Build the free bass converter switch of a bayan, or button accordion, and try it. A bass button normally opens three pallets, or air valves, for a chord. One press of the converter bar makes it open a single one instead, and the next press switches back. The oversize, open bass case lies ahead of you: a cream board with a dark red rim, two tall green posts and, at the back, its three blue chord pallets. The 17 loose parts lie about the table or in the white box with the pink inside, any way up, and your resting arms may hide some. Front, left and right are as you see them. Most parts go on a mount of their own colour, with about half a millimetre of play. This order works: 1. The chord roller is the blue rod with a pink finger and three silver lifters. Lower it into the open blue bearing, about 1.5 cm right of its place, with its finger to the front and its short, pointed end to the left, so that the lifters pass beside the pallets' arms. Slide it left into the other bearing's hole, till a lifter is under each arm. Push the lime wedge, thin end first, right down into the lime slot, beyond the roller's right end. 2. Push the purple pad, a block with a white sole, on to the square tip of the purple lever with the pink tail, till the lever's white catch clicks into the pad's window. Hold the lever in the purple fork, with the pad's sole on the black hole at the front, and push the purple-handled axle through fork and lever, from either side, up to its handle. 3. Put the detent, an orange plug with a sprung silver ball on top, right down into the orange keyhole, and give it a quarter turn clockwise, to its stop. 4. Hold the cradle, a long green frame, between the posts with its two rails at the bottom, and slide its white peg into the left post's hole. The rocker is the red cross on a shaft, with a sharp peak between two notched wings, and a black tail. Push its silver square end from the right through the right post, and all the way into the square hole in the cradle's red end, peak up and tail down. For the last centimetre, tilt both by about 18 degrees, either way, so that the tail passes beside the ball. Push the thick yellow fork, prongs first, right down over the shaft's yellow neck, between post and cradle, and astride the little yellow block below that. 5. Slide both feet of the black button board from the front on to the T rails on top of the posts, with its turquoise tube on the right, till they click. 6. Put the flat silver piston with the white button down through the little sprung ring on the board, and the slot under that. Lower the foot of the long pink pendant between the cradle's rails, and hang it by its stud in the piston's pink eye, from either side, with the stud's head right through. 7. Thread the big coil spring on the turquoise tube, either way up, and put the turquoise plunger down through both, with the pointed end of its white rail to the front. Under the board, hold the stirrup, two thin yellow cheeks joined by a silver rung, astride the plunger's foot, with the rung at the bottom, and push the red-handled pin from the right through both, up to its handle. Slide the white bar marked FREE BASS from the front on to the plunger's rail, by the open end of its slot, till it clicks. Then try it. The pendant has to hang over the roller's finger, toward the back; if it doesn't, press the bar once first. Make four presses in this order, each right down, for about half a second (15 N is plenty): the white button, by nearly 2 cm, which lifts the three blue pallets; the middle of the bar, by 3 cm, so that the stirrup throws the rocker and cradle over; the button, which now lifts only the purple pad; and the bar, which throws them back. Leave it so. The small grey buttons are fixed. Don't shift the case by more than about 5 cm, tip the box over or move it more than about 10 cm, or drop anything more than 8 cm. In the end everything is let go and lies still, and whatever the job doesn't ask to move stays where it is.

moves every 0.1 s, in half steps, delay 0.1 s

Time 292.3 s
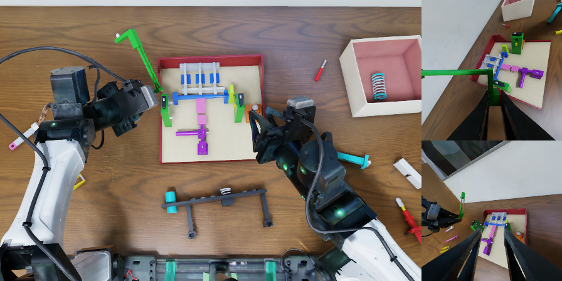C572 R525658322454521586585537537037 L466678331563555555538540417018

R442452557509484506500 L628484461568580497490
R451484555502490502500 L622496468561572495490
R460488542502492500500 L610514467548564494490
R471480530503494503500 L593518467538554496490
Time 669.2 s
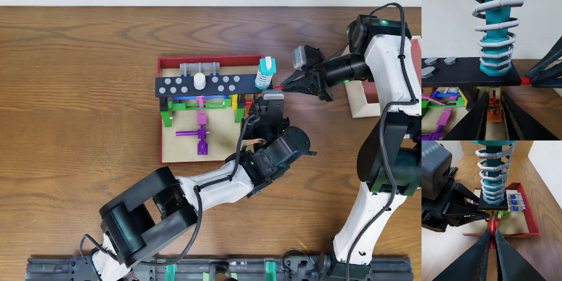C572 R541679346415552495495501600009 L532685338495525597600502504022

R497500497
R497502497
R497500497
hold
hold
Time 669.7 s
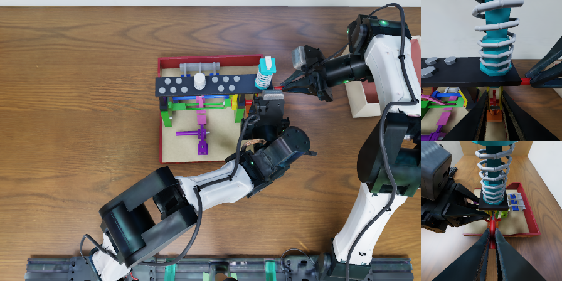C572 R541679346415552495495501600009 L532685338495525597600502504022

R494502501500498502506
R492502500
R490500500
R488500499
R490500500
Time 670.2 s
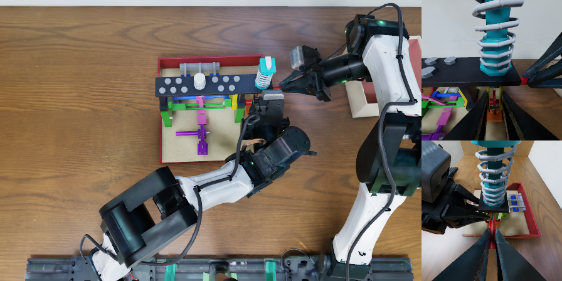C572 R540679346415552495494500600009 L532685338495525597600502504022

R492500500
R494500499
R492500498
R494500499
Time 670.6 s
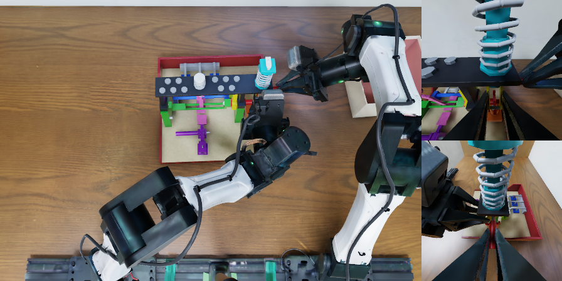C572 R538679346414551494494501600009 L532685338495525597600502504022

hold
hold
hold
hold
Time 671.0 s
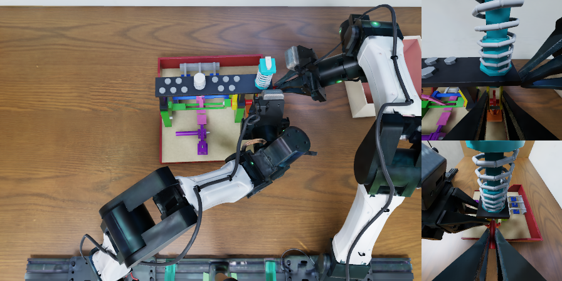C572 R537679346414551494494501600009 L532685338495525597600502504022

hold
L500500500500500500514
L500500500500500500509
L500500500500500500507
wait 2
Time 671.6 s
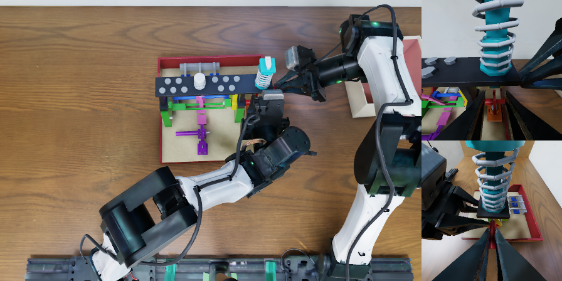C572 R537679346414551494494501600009 L532685338495525597600502504031

hold
hold
L504496482
L506494464
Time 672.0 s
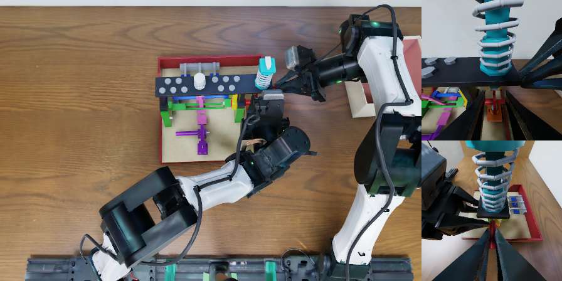C572 R537679346414551494494501600009 L532685338495525597600502504031

L504488454
L505480448
L502478453505500495500
L498480463505498497500
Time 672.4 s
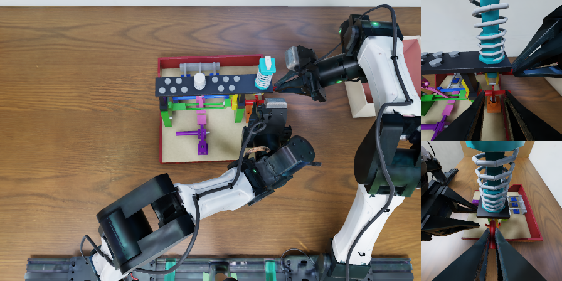C572 R537679346414551494494501600009 L533685332496526596600503503031

L497486469
L498486473
R496500499 L497488479
R492500498 L497490485
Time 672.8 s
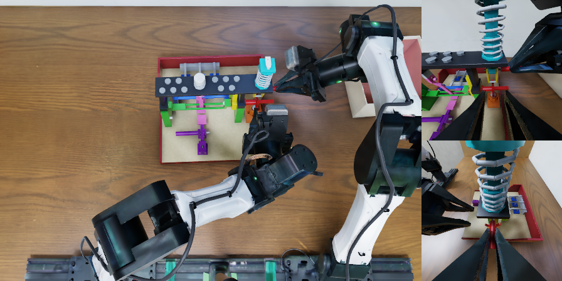C572 R537679346414551494494501600009 L533684328496525597600503503031

R486500497 L498492489
R482500498498500502500 L498494489
R482500496 L500494492
R488500497 L499496496
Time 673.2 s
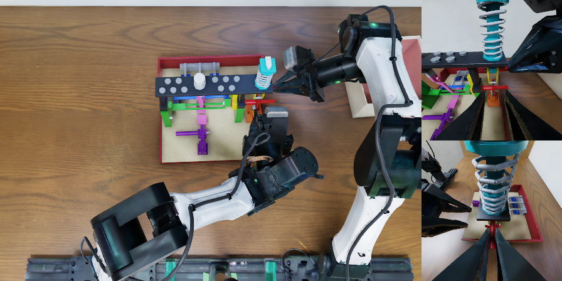C572 R536679345414551495494501600009 L533683327496525597600502504031

R492500498
R492500498
R492500498
R492500498
R492500498
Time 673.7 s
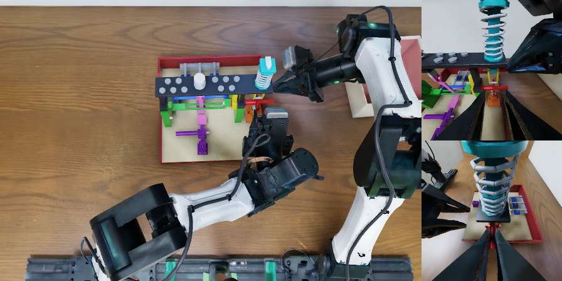C572 R536679345414551495495502600009 L533682327495524597600502504031

R494500499
R494500499
R494500499
R494500499
R494500499
R494500499
R494500499500498500514
R494500499500498500511
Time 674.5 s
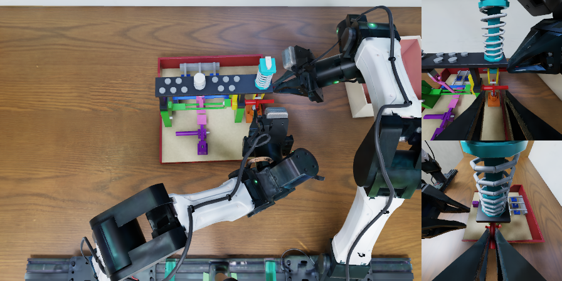C572 R536679345414551494495502600012 L533682327495524597600502504031

R500502500500500500505
R517504506
R517504506
R513502505
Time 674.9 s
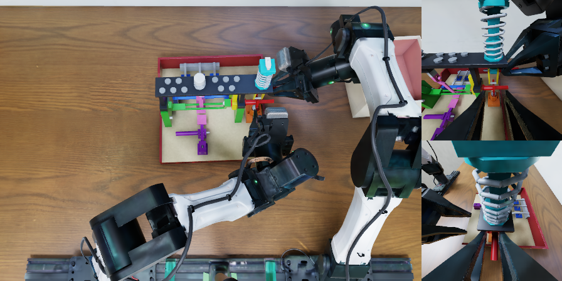C572 R533678344414550492492502600020 L533682327495524597600502504031

R529494506505504497500
R541488507507504497500
R538486506509502496500
R545472508519500496500
R557458511526498493500
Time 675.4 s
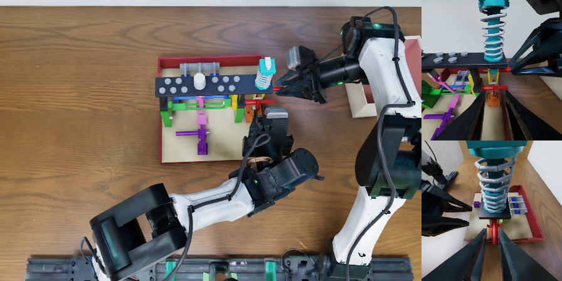C572 R538678344413550495496503600020 L533682327495524597600502504031

R549462511526498493500
R532474511522496493500
R511488505514494493500
R507492504512494492500
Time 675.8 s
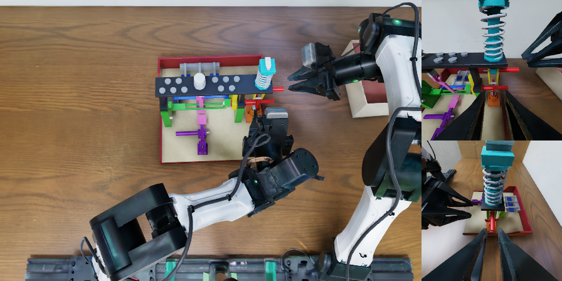C572 R544674345413550499497496600020 L533682327495524597600502504031

R507494504510496494500
R507494504508496493500
R505496503506496493500
R504498501503498495500
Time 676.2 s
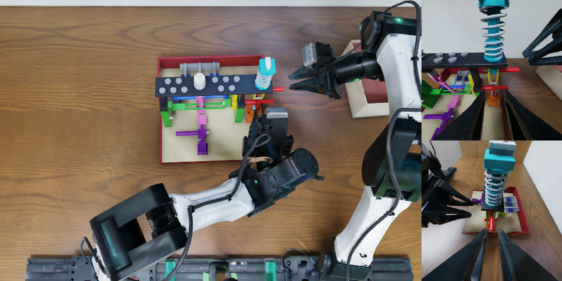C572 R544672346414551500495493600020 L533682327495524597600502504031

R502504500
hold
hold
hold
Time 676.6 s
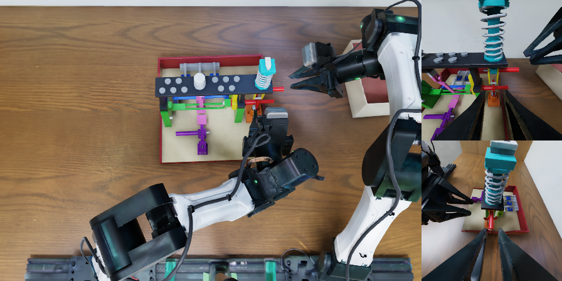C572 R545673346415553500494491599020 L533682327495524597600502504031

hold
R519502496498506498527
R539504492499510494527
R563508485498516489512
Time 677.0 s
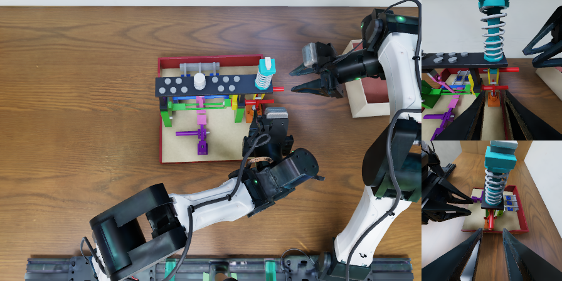C572 R546673346415553500495491600040 L533682327495524597600502504031

R577510476495518487500
R581516469493520484500
R581520467493520484500
R576520464493520484500
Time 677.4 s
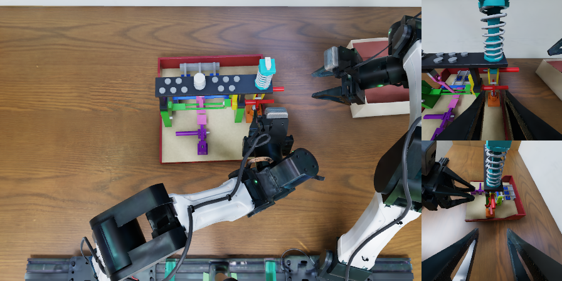C572 R559673343420559509505493600046 L533682327495524597600502504031

R574522461493520484500
R575524457491520484500
R576524453489520483500
R558522462491516486500
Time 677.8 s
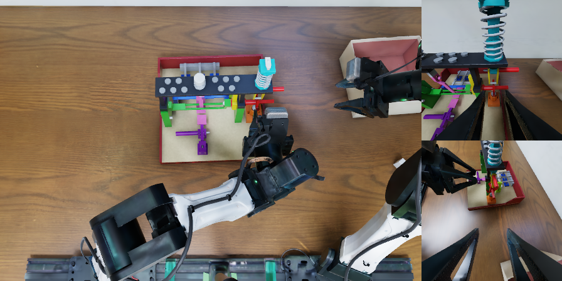C572 R572675337426565516517494598046 L533682327495524597600502504031

R556524461491516486500
R561528456489518485500
R572532450487522485500
R556528459488518487500
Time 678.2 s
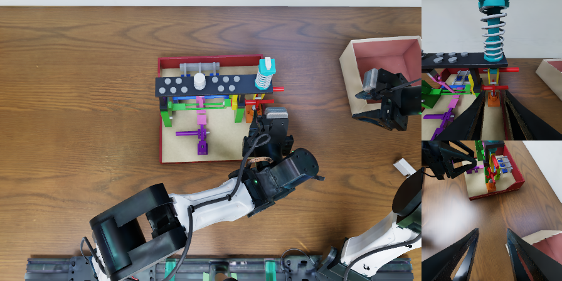C572 R583677332433571521526495597046 L533682327495524597600502504031

R554530459488518487500
R557534455487520487500
R569536448485524486500
R553532456486520489500
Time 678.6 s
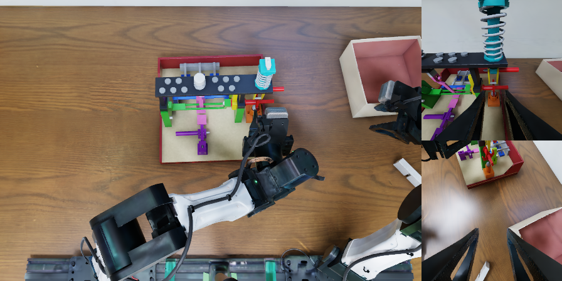C572 R593680326442577525535496594046 L533682327495524597600502504031

R552534458486522489500
R555538455484524488500
R567540449482528488500
R551536456483522492500
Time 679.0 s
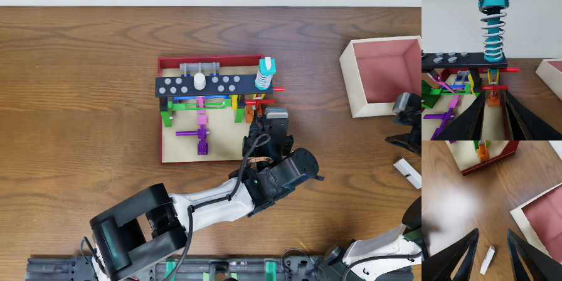C572 R604684320451582528545497589046 L533682327495524597600502504031

R551536456483522492500
R555540455484524490500
R565546449482528490500
R547540455483522494500
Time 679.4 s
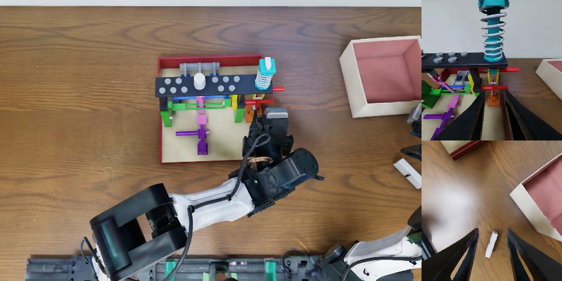C572 R614688314460587529555498584046 L533682327495524597600502504031

R545542455481522494500
R550548452481524494500
R560554442479528493500
R544548448482524498500
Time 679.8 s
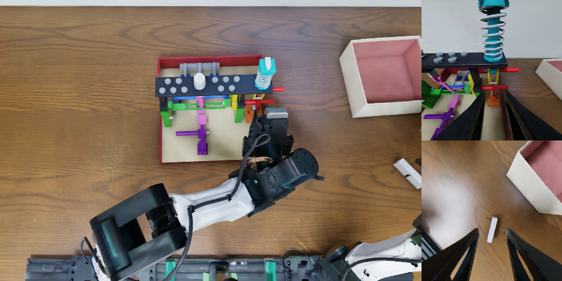C572 R624691308470591529564497577046 L533682327495524597600502504031

R540554447480524500500
R538560449480524500500
R538564447479524502500
R530562449481522504500
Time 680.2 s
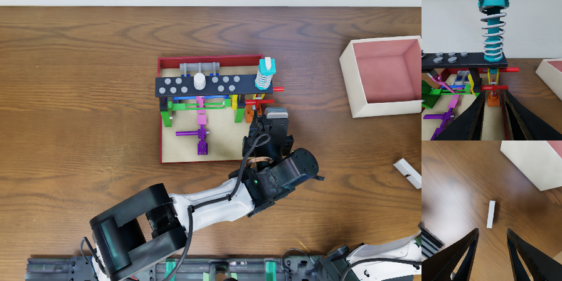C572 R633695301479594527572496570046 L533682327495524597600502504031

R515552462484516507500
R499554477488512508500
R492556488490508508500
R486558491490506510500
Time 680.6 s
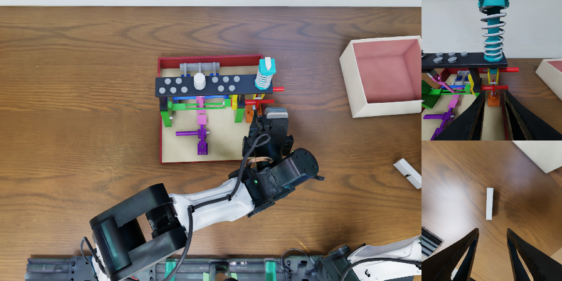C572 R638699297483595525576497565046 L533682327495524597600502504031

R485554493490506510500
R483552494492506510500
R483552494492504510500
R481552494492504510500
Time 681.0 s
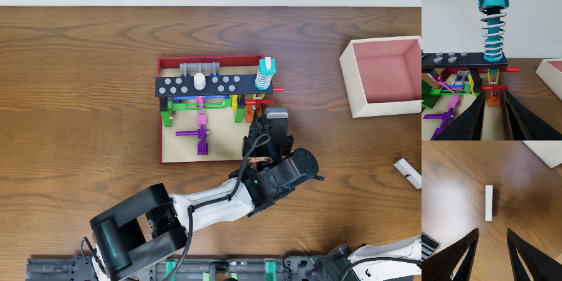C572 R638702297484596525577497564046 L533682327495524597600502504031

R480552496492504510500
R480544496492504510500
R480538496492502510500
R480536496492502510500
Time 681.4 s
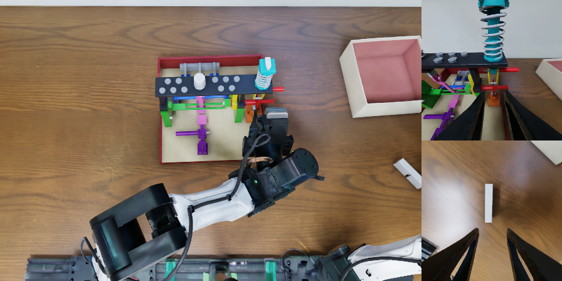C572 R638705297484596524577497563046 L533682327495524597600502504031

R482534496492502510500
R482534496492502510500
R482534496494502509500
R485526495494502507500
R491514496497502505500
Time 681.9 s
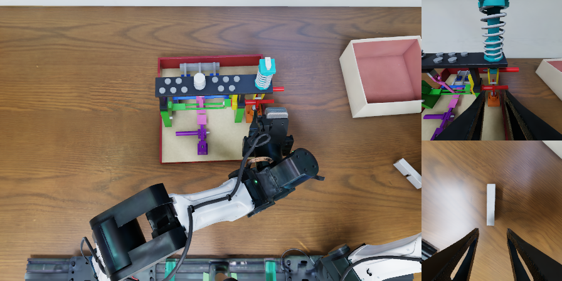C572 R636708297481596522578501563046 L533682327495524597600502504031

R496506499
hold
hold
hold
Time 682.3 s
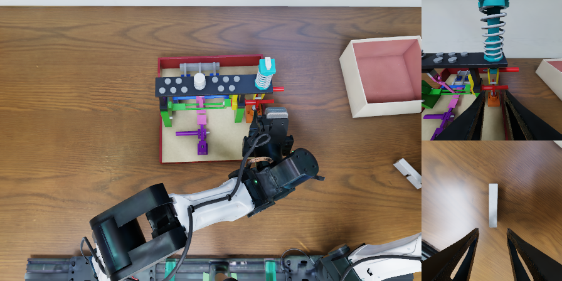C572 R636709297480596521578503562046 L533682327495524597600502504031

R498516502
R497530503
R495534503
R493528503500502500500
R497522503
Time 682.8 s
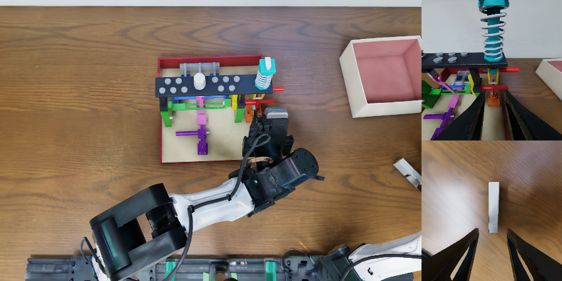C572 R635714297480596521578503562046 L533682327495524597600502504031

R497518503
R497512503
R497512503
R499514504
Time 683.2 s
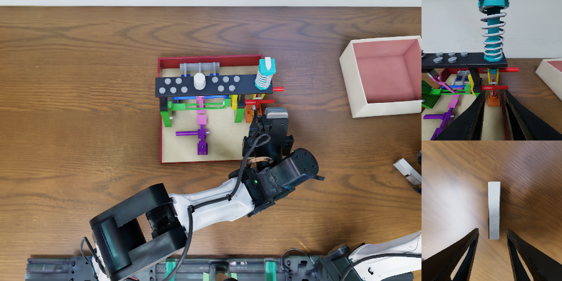C572 R635717297480596522579502562046 L533682327495524597600502504031

R499516504
R498514502
R500506502
hold
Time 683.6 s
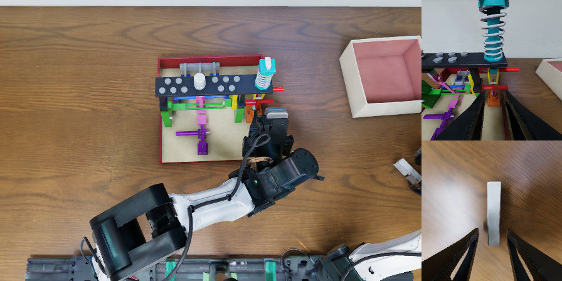C572 R634719298480596522579502562046 L533682327495524597600502504031

hold
hold
R502500500500500500460
R502500500500500500460
R502500500500500500478
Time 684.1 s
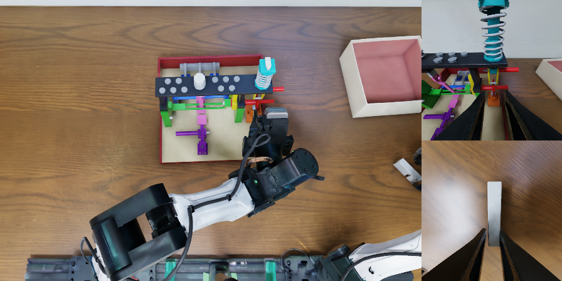C572 R634719298480596522579503562019 L533682327495524597600502504031

R502498500500500500486
R502498500500500500486
R502498500500500500486
R503498503
R503498503
R503498503
R503498503
R503498503
R503498503
R503498503
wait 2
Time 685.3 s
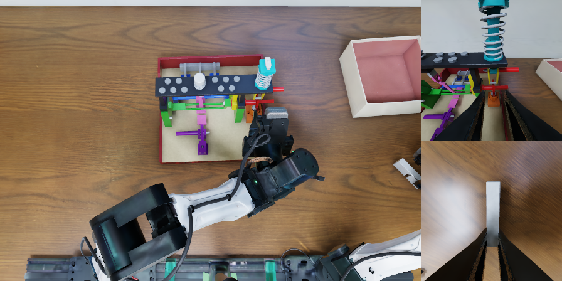C572 R634720298480596522579503562016 L533682327495524597600502504031

hold
R502476500 L483478492496504501500
R502454500 L466458486491508504500
R490428500503496495490 L453434479491512502500
R481410502507494487490 L450424477492514498500
R449394499513486476490 L435432469487520505500
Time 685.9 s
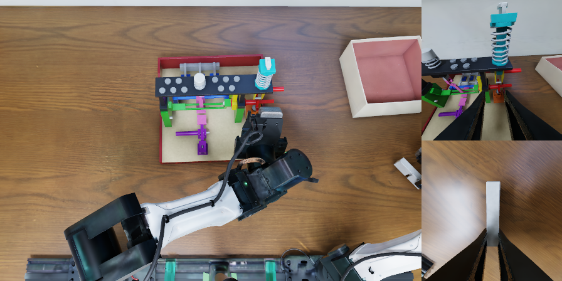C572 R633715297478595520578506562016 L527676323499529596600505499031

R423392495517480469490 L419440466479524512500
R389410482518472465490 L412442481468542515500
R377428475518468465490 L413446493460556516500
R377438491526460459490 L438450505460576514500
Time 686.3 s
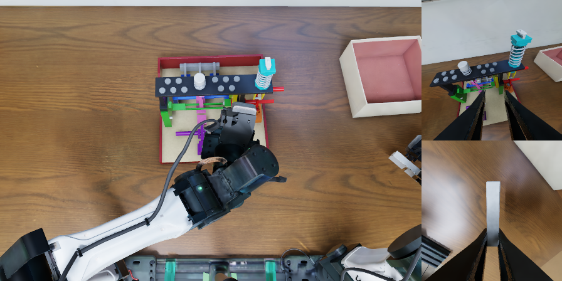C572 R620698298491596527570487570016 L510664317508542591598511486031

R385440511534454450490 L470450506461592508500
R393436532542452450490 L502422509477606495500
R399436539543452452490 L520400504489614483500
R407430541548458459490 L545404526506614473500
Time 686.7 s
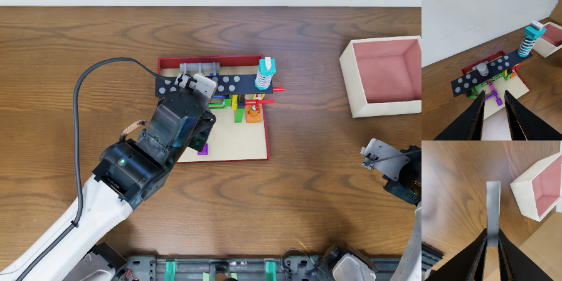C572 R599684303507587548540453579016 L495656320533561572588508453031

R408430537548462468490 L568418554518612467500
R409426531550468476490 L582472582519596471500
R408426527551470483490 L581504596518580473500
R409426523552472489490 L556500560515554481500
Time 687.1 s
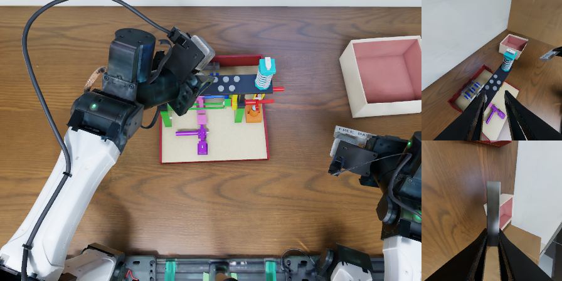C572 R581668312505565575508424565016 L499649333569552550559500419031

R411426521550472495490 L528486523511532486500
R411430523549474501490 L512464503514518491500
R410436527546474506490 L505460507514512493500
R410452537541478509490 L500466510511508494500
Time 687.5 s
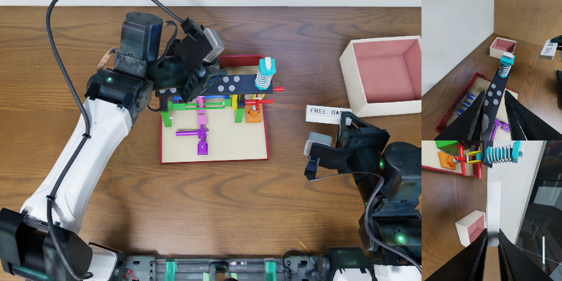C572 R562651318488536592493407536016 L504652337579548539545498411031

R414464546536480512490 L499470512511504494500
R421490552526484512490 L498484510507502497500
R429512554518488510490 L499494506
R439524544514490509490 L499498506
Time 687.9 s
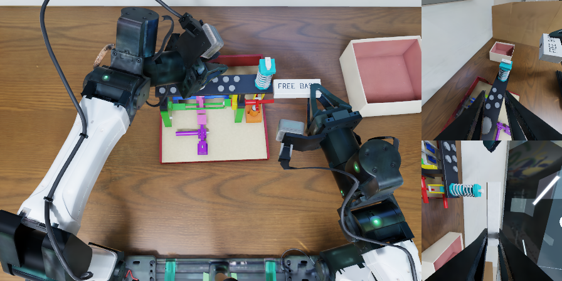C572 R545640327471509595496400509016 L504649338581544539543502410031

R449532538511492507490 L499504504
R475536529505498505490 L499508504
R499544524 L499506504
R511540515498506502490
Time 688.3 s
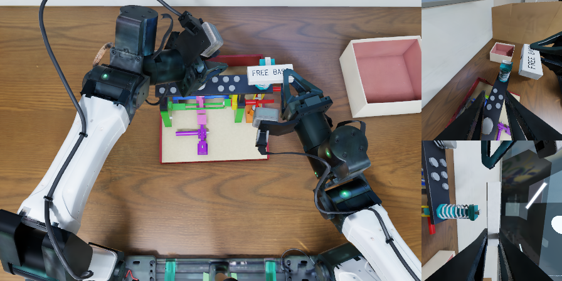C572 R535643334465501593499400501016 L504648338581544539543502410031

R511528507
R512520501
R515514499
R515512497
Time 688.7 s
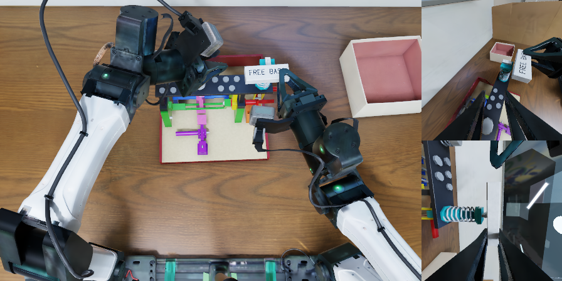C572 R535646336464502593499400502016 L504649338581544539543502410031

R515512495
R515510495
R515510495
R513504497
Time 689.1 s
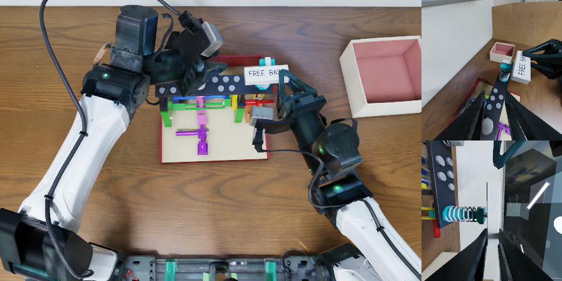C572 R535647336465502594499400502016 L504648338581544539543502410031

R511498496
R509494496
R507492497
R502494498
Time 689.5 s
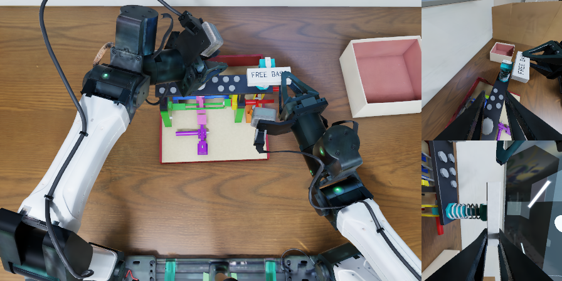C572 R536648336466502594500400502016 L504648338581544539543502410031

hold
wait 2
R502502502
R503506503502500498490
R501510504
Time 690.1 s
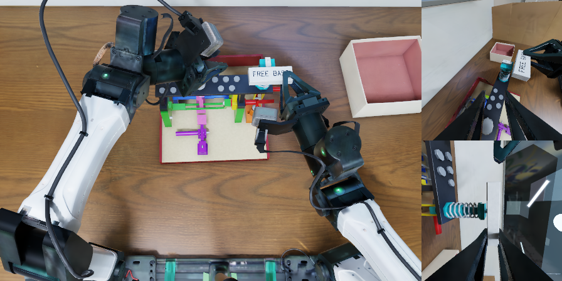C572 R537647336467501594500400501016 L504648338581544539543502410031

R499518504
R497518505
R497520505497498495490
R495518505497498495490
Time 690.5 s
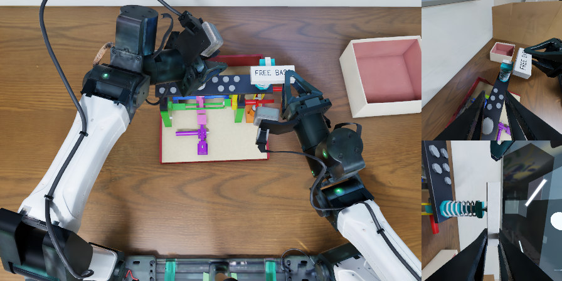C572 R538646336468499595501400499016 L504649338581544539543502410031

R495520505495498495490
R495518505495498495490
R495518505495498495490
R495514503497498495490
